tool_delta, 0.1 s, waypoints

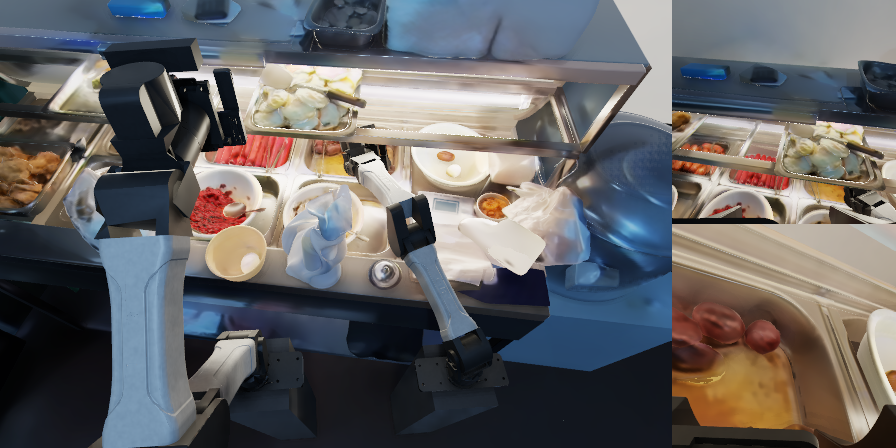R 130 888 815, 48 47 74, 86 -44 -28, 53. L -197 370 441, -4 21 98, 100 -2 4, 74. Camera 842, -2 83 55, 100 2 0

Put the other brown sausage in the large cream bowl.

R484503499513487502499 L500500500500499500500
